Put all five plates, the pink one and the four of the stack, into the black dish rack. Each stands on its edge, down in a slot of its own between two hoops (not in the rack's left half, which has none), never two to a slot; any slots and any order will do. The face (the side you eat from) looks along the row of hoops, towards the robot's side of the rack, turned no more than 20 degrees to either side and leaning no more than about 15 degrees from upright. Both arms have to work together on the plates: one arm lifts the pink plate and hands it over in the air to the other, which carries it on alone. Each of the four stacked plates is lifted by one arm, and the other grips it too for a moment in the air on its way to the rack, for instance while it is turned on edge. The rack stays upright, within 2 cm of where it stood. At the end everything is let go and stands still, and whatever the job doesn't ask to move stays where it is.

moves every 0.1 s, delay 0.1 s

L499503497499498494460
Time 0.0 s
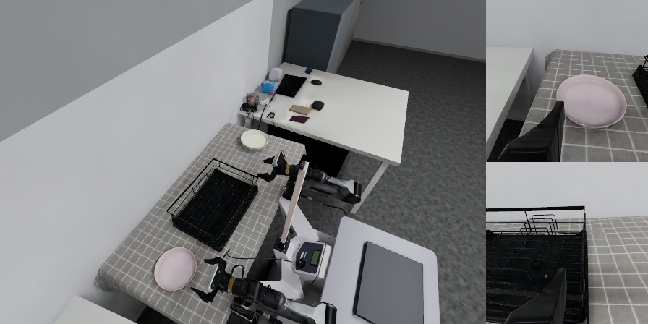C547 R525734458412531535538504592100 L458739327413537532533496594100

L499505495498495487460
L498508493499492477460
L497507492500490470461
L495507494503489467474
L494507496505489466491
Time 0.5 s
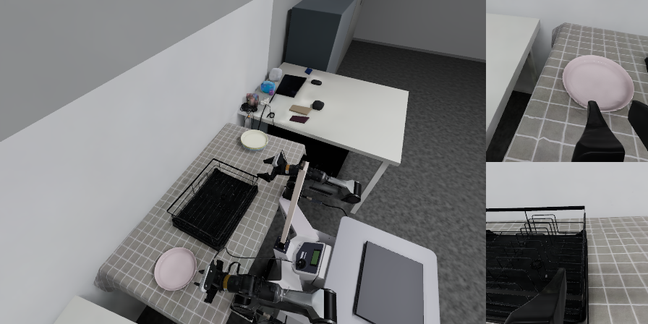C547 R525734458412531535538504592100 L457742324423560523523492597032

L491507498509490466500
L489506500512491467500
L485504503515493470500
L482503504517493471500
L478504501519493474500
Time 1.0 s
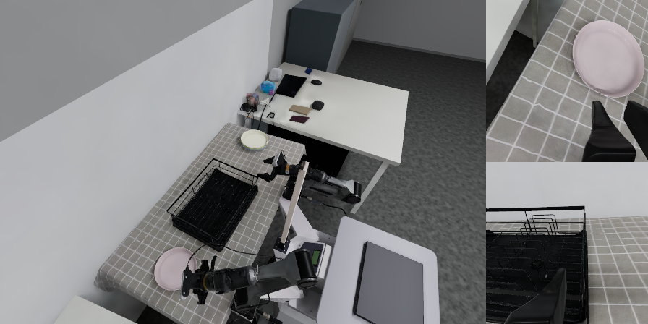C547 R525734458412531535538504592100 L453746322455586524499473596027

L474504499521493475500
L471508496523493478500
L468510493524492480500
L474518493518493485500
L480523495511495489500
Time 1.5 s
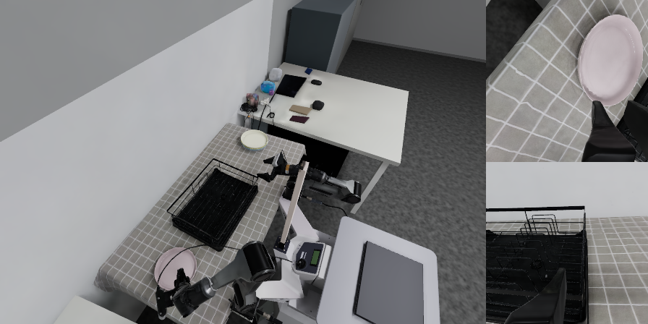C547 R525734458412531535538504592100 L441751319481588544474452584027

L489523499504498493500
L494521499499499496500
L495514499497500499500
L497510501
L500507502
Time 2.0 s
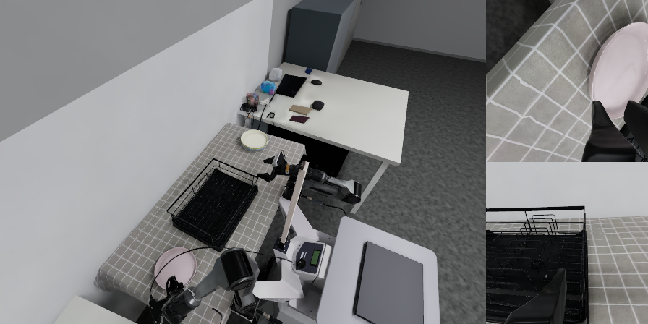C547 R525734458412531535538504592100 L438758317486587547466451581027

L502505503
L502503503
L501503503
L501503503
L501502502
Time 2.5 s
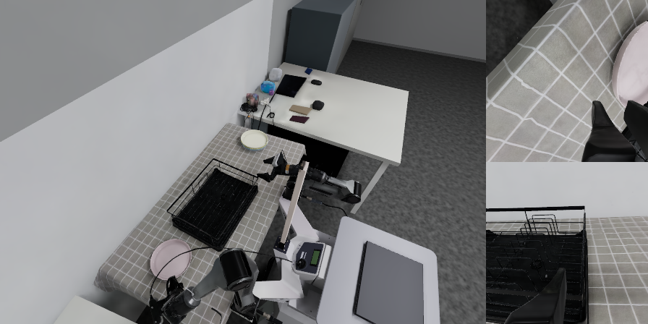C547 R525734458412531535538504592100 L438759317487588546467452581027

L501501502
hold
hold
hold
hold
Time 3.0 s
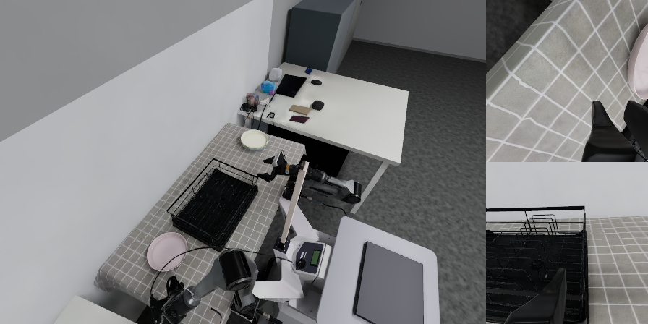C547 R525734458412531535538504592100 L438760318488587547467452581027

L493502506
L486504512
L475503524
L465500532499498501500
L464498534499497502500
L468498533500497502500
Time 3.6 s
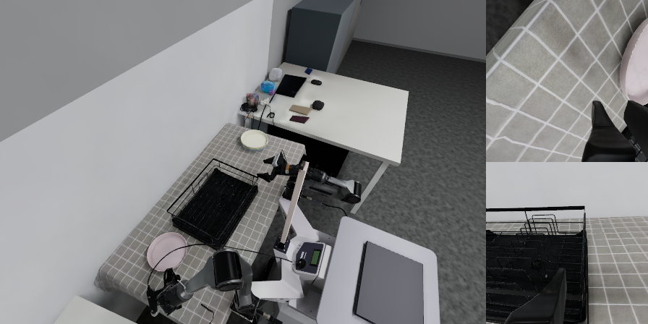C547 R525734458412531535538504592100 L432762327490588547468452582027

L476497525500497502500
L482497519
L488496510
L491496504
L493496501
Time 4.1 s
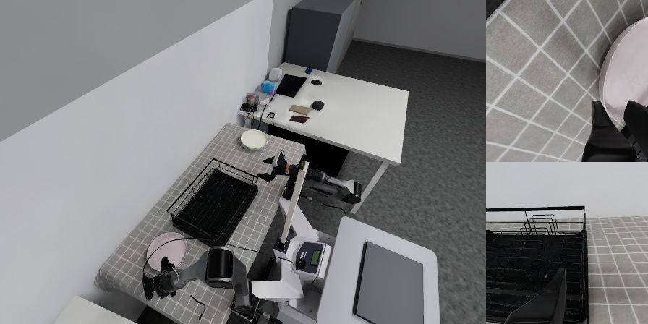C547 R525734458412531535538504592100 L426763336489588546468453582027

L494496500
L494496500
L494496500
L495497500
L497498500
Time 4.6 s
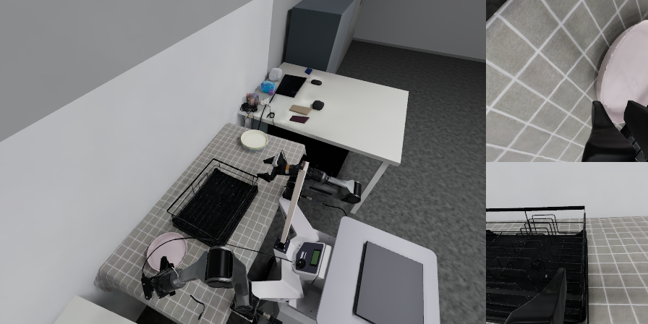C547 R525734458412531535538504592100 L424762336488588546467452582027

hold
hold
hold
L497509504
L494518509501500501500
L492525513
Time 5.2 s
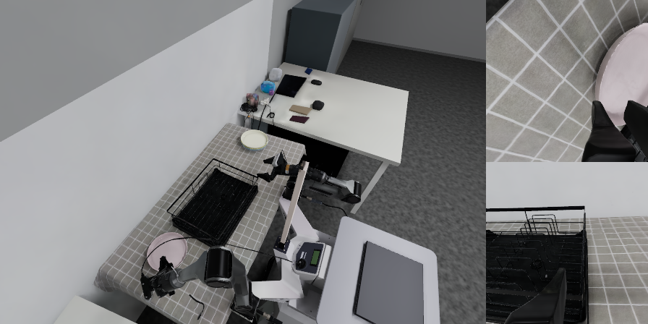C547 R525734458412531535538504592100 L423763337487588546466452581027

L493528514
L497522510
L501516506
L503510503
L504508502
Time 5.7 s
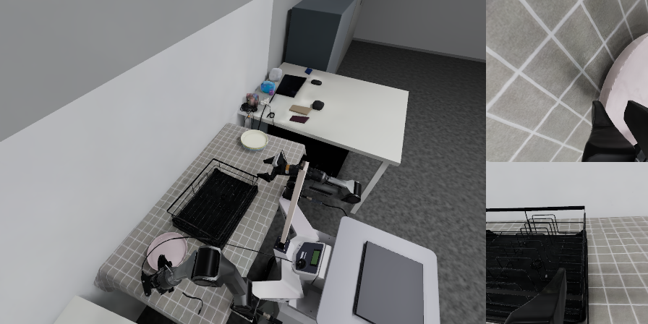C547 R525734458412531535538504592100 L419771341485587547467451580027

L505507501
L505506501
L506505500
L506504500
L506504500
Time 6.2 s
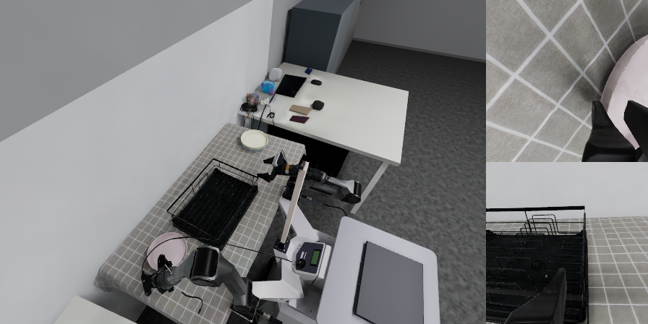C547 R525734458412531535538504592100 L419772342485587547467451580027

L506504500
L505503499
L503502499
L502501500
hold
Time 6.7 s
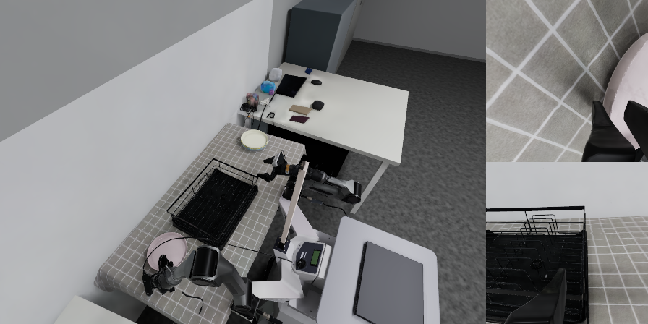C547 R525734458412531535538504592100 L420773342486587547467451581027

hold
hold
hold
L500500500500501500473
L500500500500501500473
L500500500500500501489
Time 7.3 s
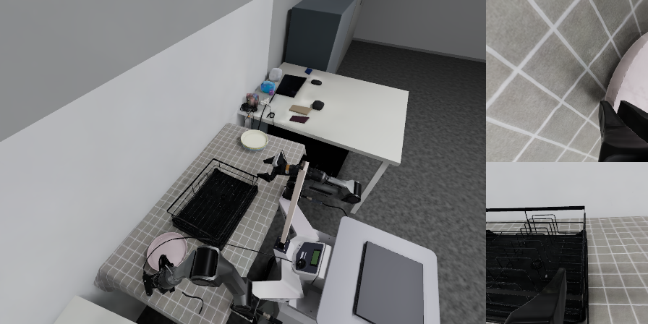C547 R525734458412531535538504592100 L420773342486587547467451581008

hold
hold
hold
L500492500502500500499
L500484500505499501499
L499466500509499503499
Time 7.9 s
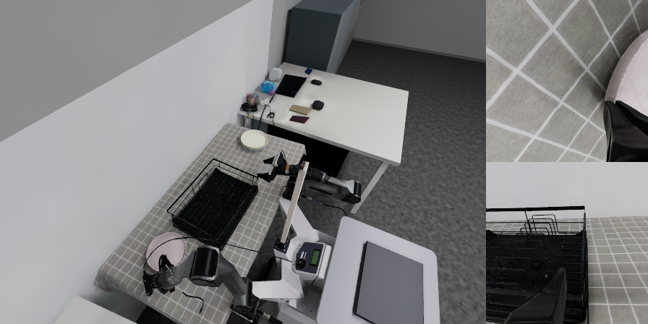C547 R525734458412531535538504592100 L420773342486587547468451581003

L498449502513500505499
L499445504514501506499
L499447505513502506499
L497462504509502505499
L496475504506501504499
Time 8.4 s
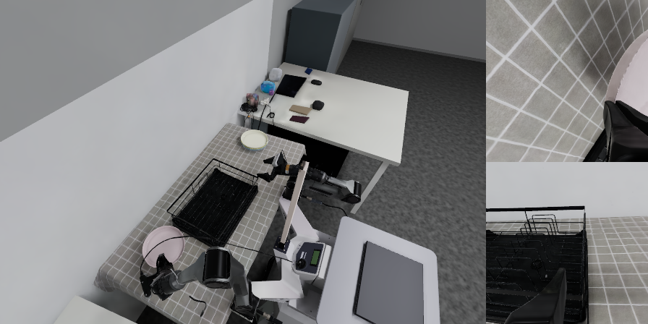C547 R525734458412531535538504592100 L421759341482580558469440574003

L496484503504501503499
L496487503503501503499
L496487502502501502499
L496488502502500502499
L496490502
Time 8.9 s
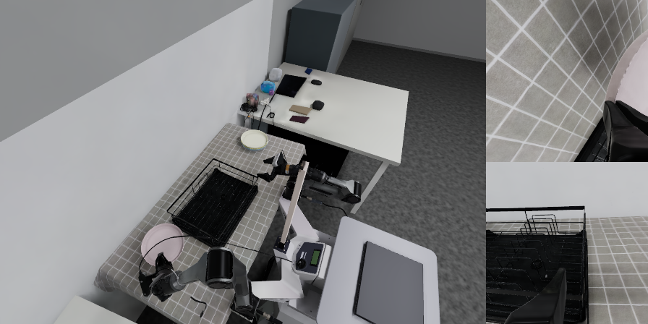C547 R525734458412531535538504592100 L421755342482578560471437572003

L498494501
L499497501
hold
hold
hold
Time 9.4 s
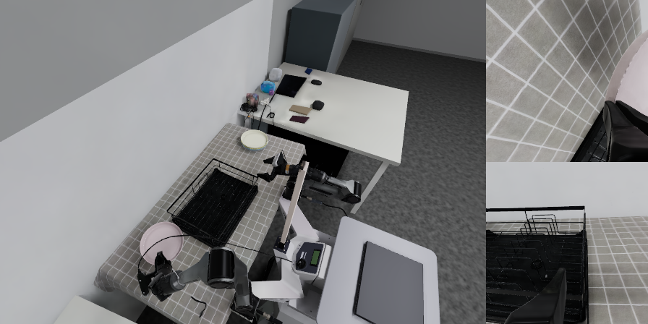C547 R525734458412531535538504592100 L420754342481577561472436572003

L501490506495504504499
L503481511490508507499
R497487498503497498500 L502463520485511514499
R494474497507495497500 L500451525481512519499
R485452496512491495500 L492448534483510526499
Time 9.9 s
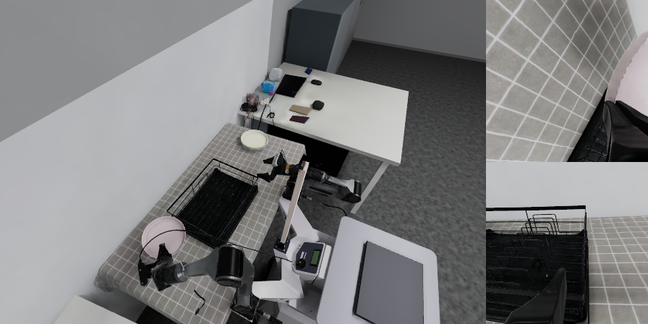C547 R524733457411532534537504593100 L422745347480581556484441579003

R478437496517488493500 L484451541488508531499
R469431496519486492500 L480458549494508533499
R464432496520486492500 L480461556499509533499
R458439497521486493500 L484464562503510533499
R454443498521486493500 L487465565505510533499
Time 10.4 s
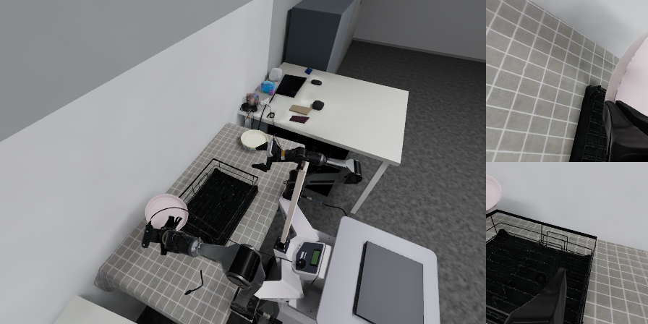C547 R513709455409534525519482596100 L419728367459575551518452586003

R448448498521485493500 L493468567506509534499
R443451496520484494500 L498471568507508534499
R439458495519484495500 L507473566508507534499
R436463494518485495500 L514476564508506534499
R433470492518486496500 L524477558507504534499
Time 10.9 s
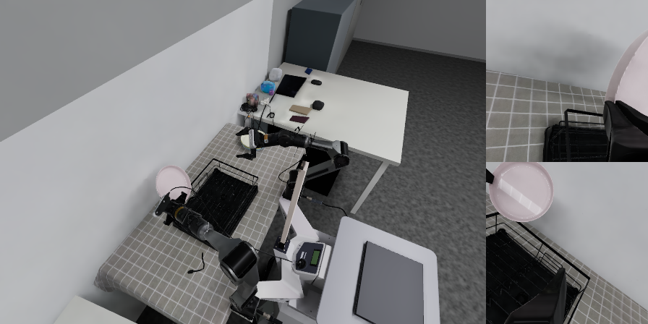C547 R491689453408536515496454589100 L420716396441548565550458576003

R431474490518485496500 L531476553506503534499
R437482490517487497500 L533477540506500531499
R443488490515488497500 L532479530507498528499
R458492490511491498500 L525483518506497522499
R469494492508493499500 L520487511505497517499
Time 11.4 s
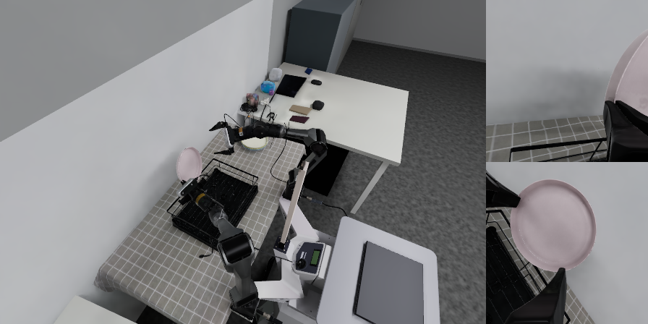C547 R464682450408539506478436573100 L434708416433519571567476570003

R483496495504496500500 L510491504503497511499
R491496497502498500500 L504494500502498508499
R496496498 L500496499501498506499
R498495498 L500497499501498505499
R498496499 L500498499501499505499
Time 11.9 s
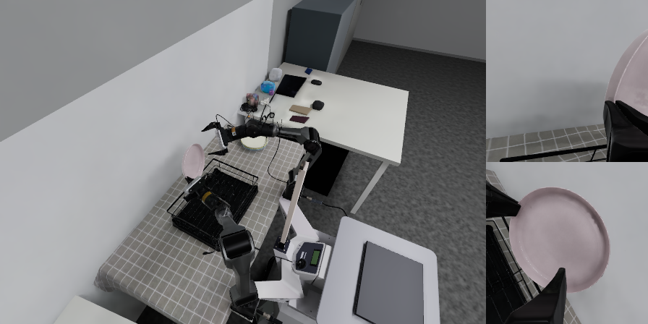C547 R458682448408540504474432569100 L438706419430511571568480570003

R498497499 L500497499501499505499
R499498499 L501497499501499504499
L501498500
L501499501
hold
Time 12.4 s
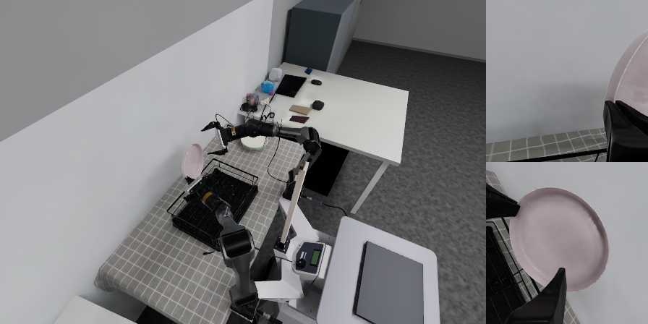C547 R458681448408540504474432569100 L438705418429508570568482571003

hold
hold
hold
R490503503500499500460
R480506506500499501460
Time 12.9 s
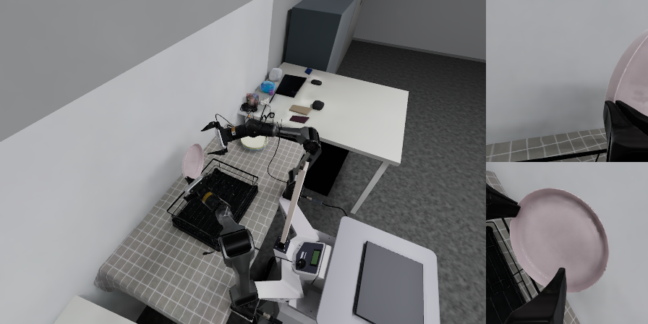C547 R458681448408540504474432569092 L438705418429507570568482571003

R473509508500499501460
R470509511500500502461
R477504510500501502475
R485500508501502502491
R492497506501502503500
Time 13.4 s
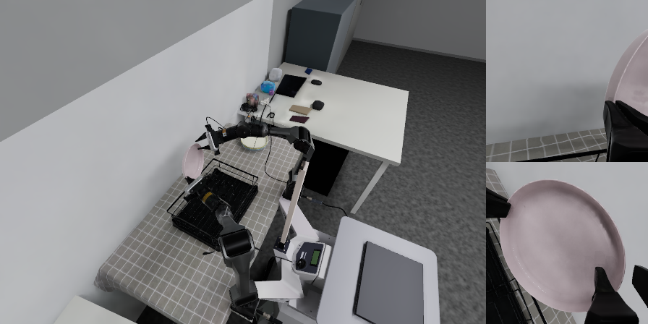C547 R448687449409541501471433568029 L438705418429507570568482571003

R494496505500501503500
R496496504
R497497503
R498496504
R499496504
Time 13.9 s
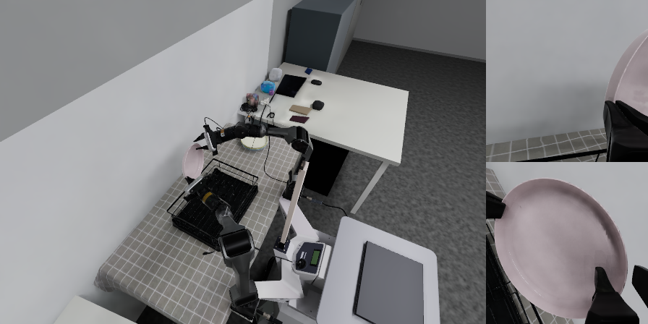C547 R446687449409541501471433568028 L438705418429507570568482571003

R499496504
R499496504
R499497504500502502471
R500498503500501501471
R500499502500501500486
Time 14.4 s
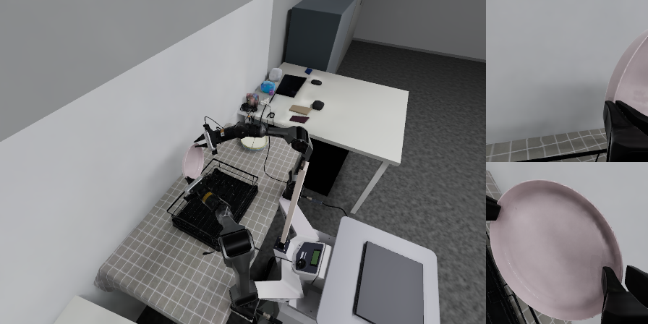C547 R446686450408539502473432568008 L438705418429508570568482571003

hold
hold
hold
hold
hold
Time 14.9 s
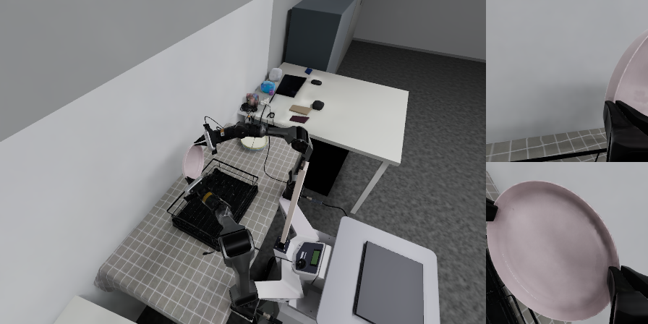C547 R446686450408539503473432569003 L438706418429508570568482571003

hold
hold
L500499500500500500525
L500499500500500500525
L500499500500500500516
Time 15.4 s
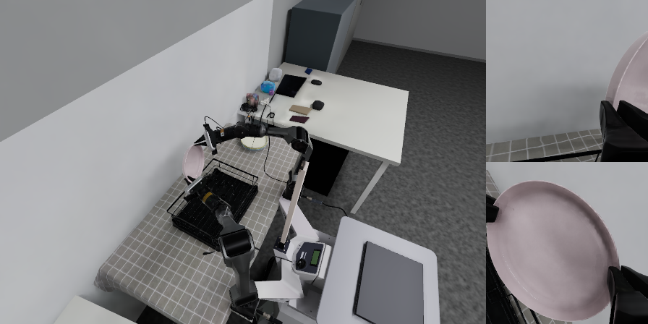C547 R446687450408540503473433569003 L438705418429507570568482571018

R500497500
R500496500
R500496500
R500496500
R500496500
R500497500
R500497500
R500497500
R500497500
R501498500
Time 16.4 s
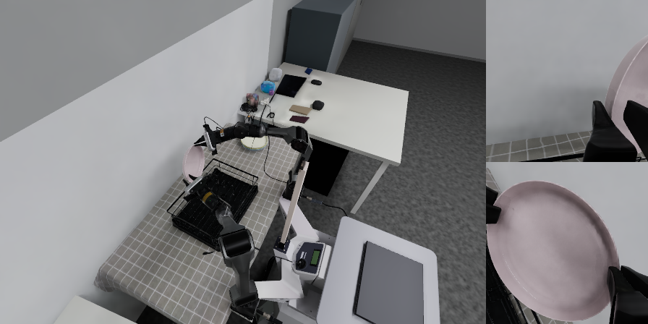C547 R446687450409540503472432568003 L438705418429507570568482571026

R501498500
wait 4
R505504505500502502498
R508509511499505503498
R516517520499508505498
R521522525499511506498
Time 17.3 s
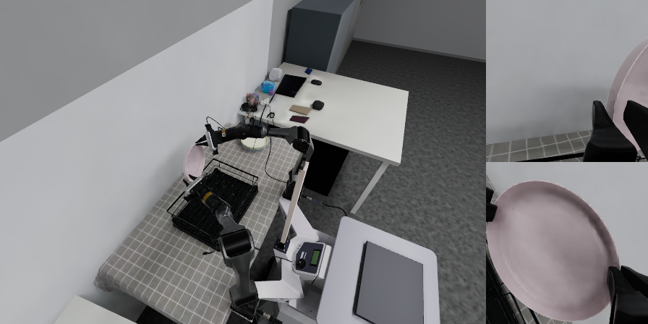C547 R448688452407537506477432569003 L438705418429507570568482571026

R518518521500509505498
R514519517501508504498
R512519514502506504498
R511520512502506503498
R508516509502504501498
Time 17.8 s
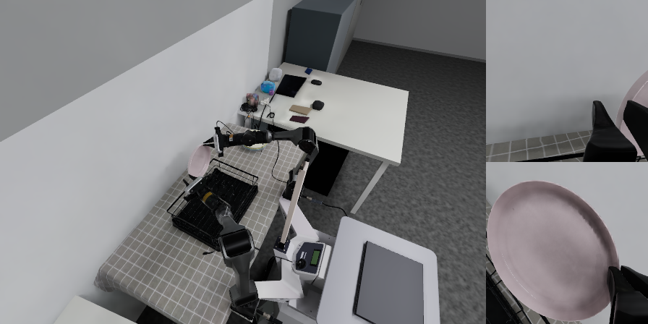C547 R454696460406531517490431572003 L438705418429507570568482571026

R504514506502502500498
R501513503503501499498
R499514501503500499498
R498515500503500498498
R497515500503500498498
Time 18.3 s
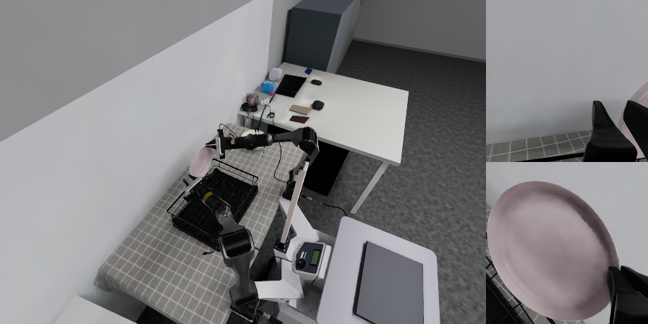C547 R456699462406529521494429570003 L438705418429507570568482571026

R497517499503499497498
R496519498502499496498
R496519498501499496498
R497516498501499497498
R498514497501499497498
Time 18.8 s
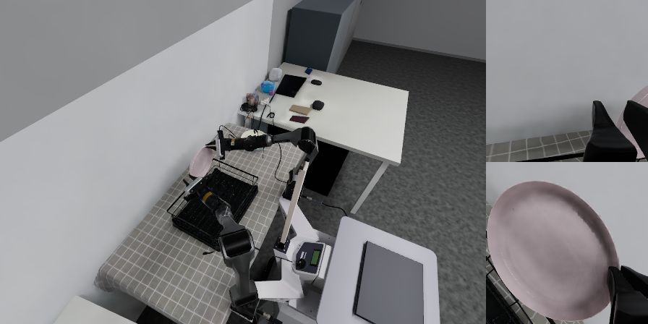C547 R456702463407528522494427569003 L438705418429507570568482571026

R498512497
R497511497501499497498
R497511497
R498511497
R498509498
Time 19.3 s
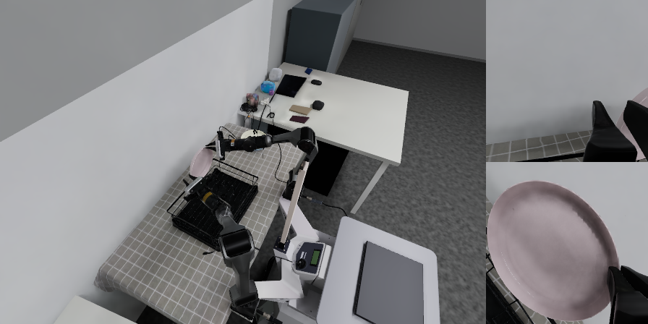C547 R455703463407529522493427568003 L438705418429507570568482571026

R499506499
R499503499
hold
hold
hold
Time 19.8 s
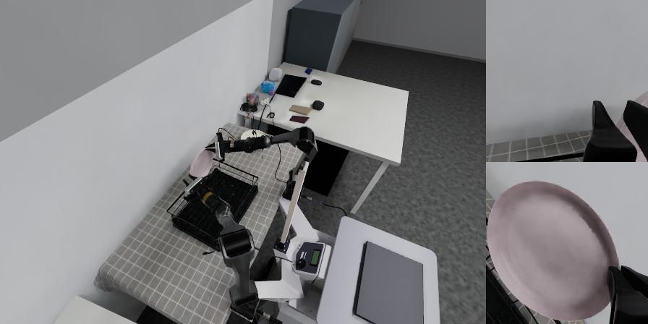C547 R455705463407531522492427567003 L438705418429507570568482571026

hold
R503502499500501502498
R506504498
R507504497499501503498
R507500497499501503498
R504499497500500503498
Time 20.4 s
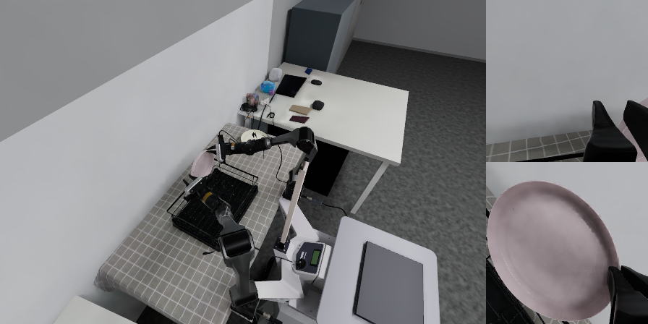C547 R456708462408530523493427568003 L438705418429507570568482571026

R503500498
R502503498502500502498
R502505498
R501507498503500500498
R500510498
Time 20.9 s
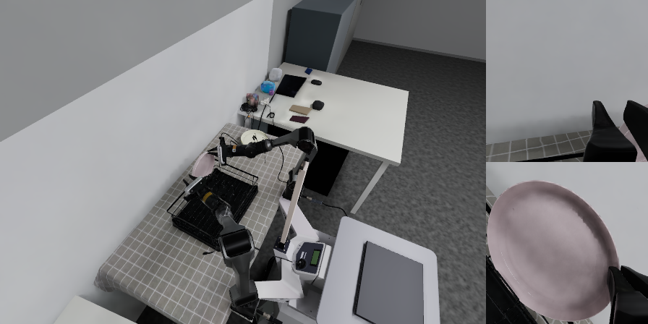C547 R457710461407528523494426567003 L438705418429507570568482571026

R499512498502500499498
R499514499502500499498
R499509500
R500504500
hold
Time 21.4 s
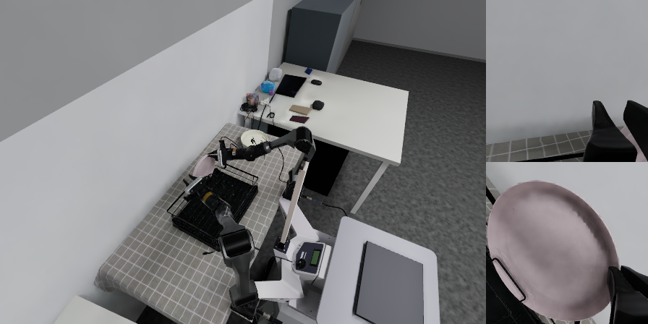C547 R457715461407529524494425565003 L438705418429507570568482571026

hold
hold
R498511499503500499498
R497523498505500497498
R496534497506500496498
R497539498506500496498
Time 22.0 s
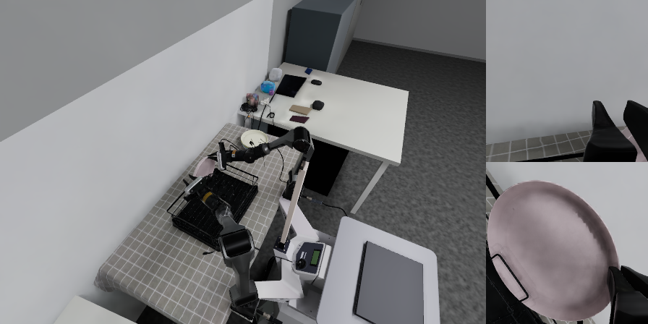C547 R457719460408529525492422562003 L438705418429507570568482571026

R497533499505500497498
R498526499504500499498
R498516499504500500498
R499510498
R499504498
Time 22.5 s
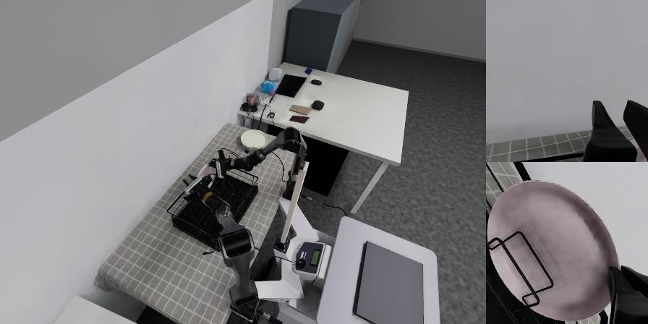C547 R456731460409531528490419558003 L438705418429507570568482571026

R500503499
R500504500
R500504500
R500504500
R500504500
R500503500
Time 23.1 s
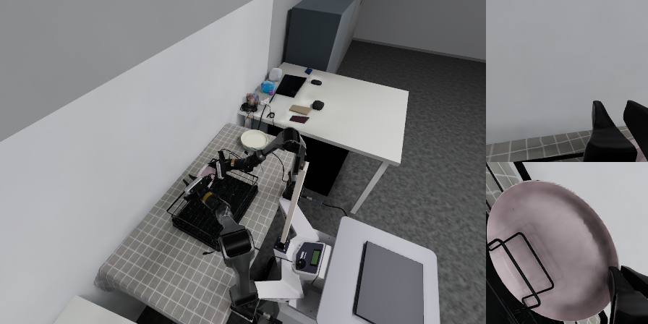C547 R456732460409530528491419557003 L438705418429507570568482571026

R500503500
R500503500
R500503499
R500503499
R500503500
R500503500
R500503500
R500503499500500498516
R500502500500500498516
